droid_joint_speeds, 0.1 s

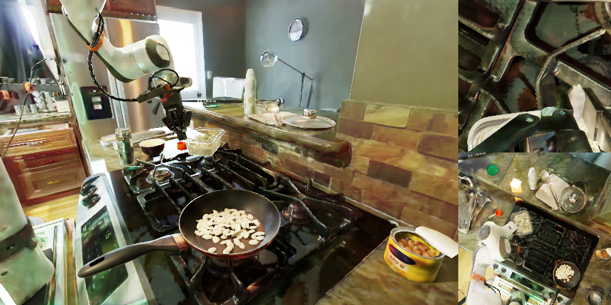R joints 11 4 21 -124 -23 122 17, 479 219 144, 10 -29 -95, -46 84 -31, 15. Camera 197 -540 373, 50 79 -35, 84 -54 -1

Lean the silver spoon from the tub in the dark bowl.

[0.02, 0.23, 0.03, 0.48, 0.07, -0.62, -0.17, 1.00]
